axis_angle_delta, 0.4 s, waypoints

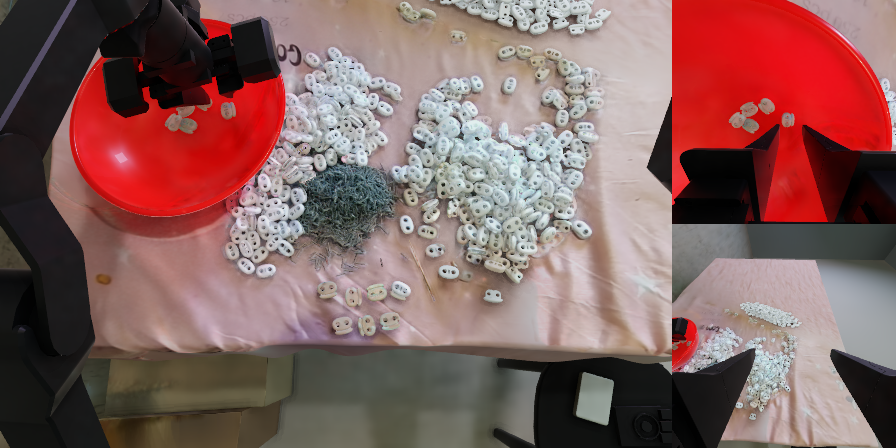R 352 -223 286, 78 1 -63, 2 -100 0, 86. L 493 205 53, 16 -6 -98, 20 -97 9, 26. Camera 185 18 555, 27 7 -96, 2 -100 -7

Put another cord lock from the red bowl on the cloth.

right position: 0.0 0.0 0.0; rotation: 0.01 0.43 0.90 0.1
left position: 0.3 -0.1 -3.5; rotation: -0.14 0.29 0.95 0.5; gripper: 2.7
